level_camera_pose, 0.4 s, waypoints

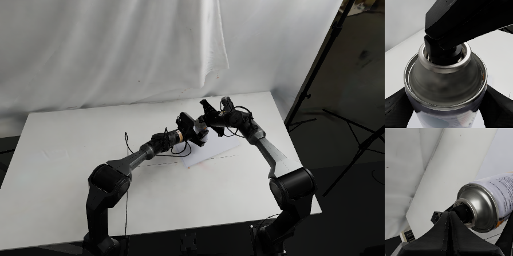R 27 729 544, -57 64 52, 46 77 -44, 0. L 23 806 548, 69 42 58, 65 0 -76, 60. Camera 975, -1 83 56, 100 2 0
R507682386443564552546577456000 L506701387569542558565500424060

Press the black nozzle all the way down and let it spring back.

R512672381447565555543576452000 L498703384568544559566499425019
